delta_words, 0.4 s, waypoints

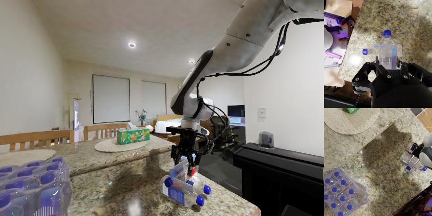R 84 267 502, -23 94 -26, -76 0 66, 61. Camera 363, 0 -2 100, 100 2 0

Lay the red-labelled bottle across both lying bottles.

R right 14 up 62 away 17 tipaway 0 open 27
